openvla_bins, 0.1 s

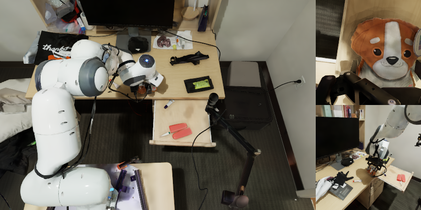R -68 -125 1237, -6 21 98, -22 -95 19, 87. Camera 1080, 0 -45 -89

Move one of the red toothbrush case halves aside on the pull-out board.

131 128 118 128 130 127 254
